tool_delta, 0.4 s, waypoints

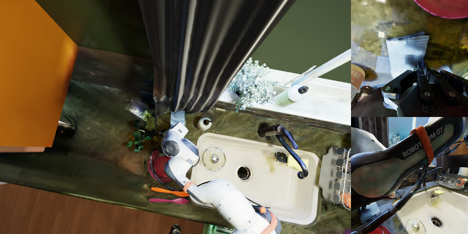R -22 1224 118, -1 95 32, -100 -2 2, 9. Camera 1249, 0 99 15, 100 0 0

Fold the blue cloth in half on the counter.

R498500503503499501491
